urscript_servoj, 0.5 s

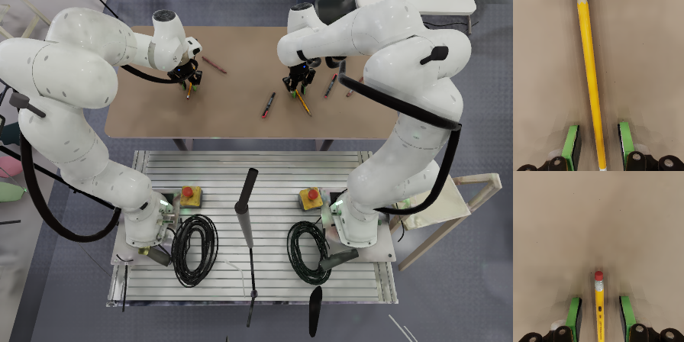R joints 13 16 12 -119 -4 120 4, 467 -198 13, -24 -10 -97, 41 -91 0, 34. L joints -21 7 5 -134 0 142 -11, 495 266 12, 0 0 -100, -7 -100 0, 34. Camera -254 -18 960, 36 0 -93, 0 -100 0
servoj([0.2203, 0.2780, 0.2083, -2.0798, -0.0626, 2.1029, 0.0729]) # right
rq_move(149) # right
servoj([-0.3585, 0.1140, 0.0851, -2.3410, 0.0000, 2.4710, -0.1882]) # left
rq_move(148) # left

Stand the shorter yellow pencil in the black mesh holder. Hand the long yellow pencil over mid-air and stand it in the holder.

servoj([0.2211, 0.2744, 0.2066, -2.0807, -0.0615, 2.1038, 0.0714]) # right
rq_move(254) # right
servoj([-0.3534, 0.1117, 0.0809, -2.3414, 0.0001, 2.4706, -0.1874]) # left
rq_move(255) # left
